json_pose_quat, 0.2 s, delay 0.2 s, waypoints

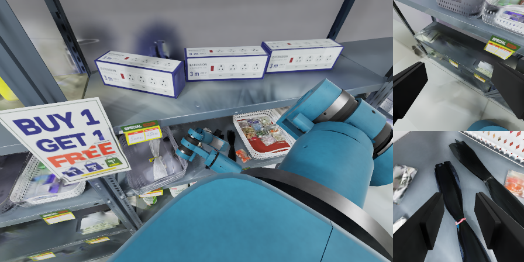R 363 -570 62, 7 -64 -76, -100 -9 -2, 34. L 487 300 117, 78 0 -62, 0 -100 0, 72. Base. Head -49 46. Camera 40 -44 772, 46 -52 -72, -75 -66 0
{"right": {"position": [0.363, -0.570, 0.062], "rotation": [0.225, 0.690, -0.637, 0.260], "gripper": 0.034}, "left": {"position": [0.487, 0.300, 0.117], "rotation": [0.000, 0.901, -0.002, 0.435], "gripper": 0.072}, "base": [0.000, 0.000, 0.000], "head": [-0.854, 0.798]}

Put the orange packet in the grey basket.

{"right": {"position": [0.352, -0.579, 0.065], "rotation": [0.264, 0.589, -0.724, 0.241], "gripper": 0.042}, "left": {"position": [0.487, 0.300, 0.118], "rotation": [0.001, 0.900, -0.002, 0.436]}, "head": [-0.849, 0.798]}
